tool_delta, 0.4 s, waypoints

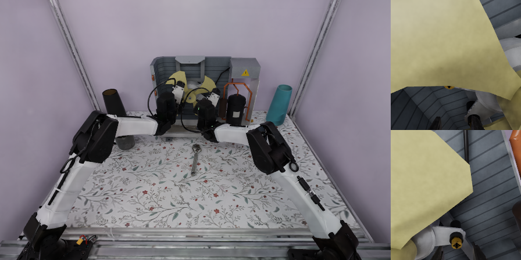R 47 478 787, 9 -1 100, 88 46 -7, 29. L -105 449 796, 4 -1 100, 90 43 -3, 30. Camera 661, -1 64 77, 100 1 0

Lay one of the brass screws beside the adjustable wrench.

R493500516500496497499 L513495514499498500499
